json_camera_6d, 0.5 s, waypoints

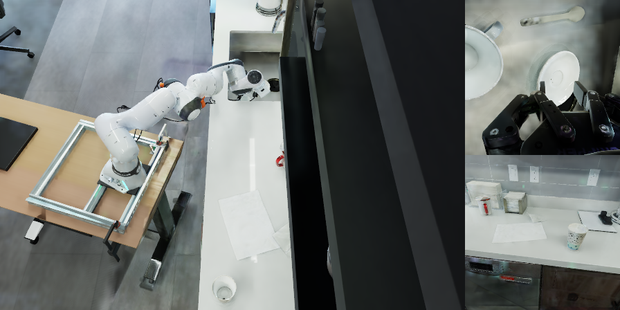R 145 -396 2264, 11 -3 99, 16 -99 -5, 49. Camera 1570, 0 -54 -84
{"arm": {"position": [0.145, -0.396, 2.264], "rotation": [-0.982, -0.162, 0.099, 0.157, -0.986, -0.051], "gripper": 0.049}}

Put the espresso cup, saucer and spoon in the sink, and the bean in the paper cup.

{"arm": {"position": [0.144, -0.458, 2.125], "rotation": [-0.982, -0.158, 0.102, 0.153, -0.987, -0.056], "gripper": 0.048}}
